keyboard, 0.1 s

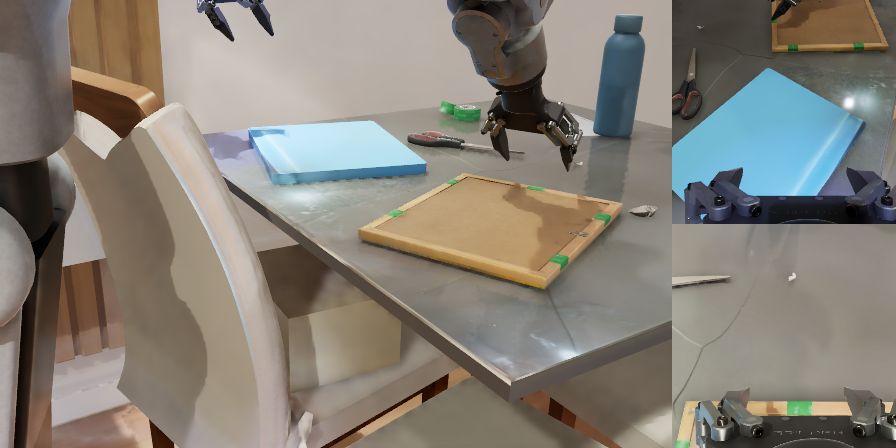R 274 268 916, 36 78 51, 82 1 -58, 83. L -137 132 1187, 52 75 -41, -61 0 -79, 92. Camera 319, 0 36 93, 100 0 0

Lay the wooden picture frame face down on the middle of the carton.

R> d4 f9 w6
